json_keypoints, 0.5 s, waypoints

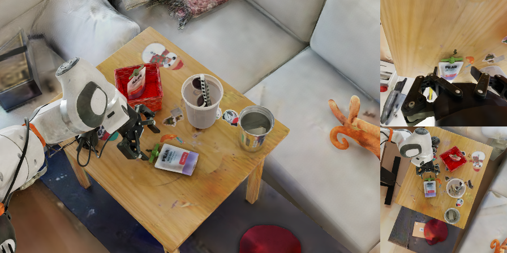R 573 -4 48, 15 -53 -84, 96 28 -1, 88. Camera 134 -441 1180, 42 29 -86, 57 -82 0
{"arm": {"points": [555.8, 58.8, 148.9, 521.5, -19.5, 48.8, 625.4, 11.1, 47.8]}}

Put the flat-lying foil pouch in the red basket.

{"arm": {"points": [553.1, 53.0, 111.8, 519.9, -25.5, 11.6, 623.1, 5.6, 11.1]}}
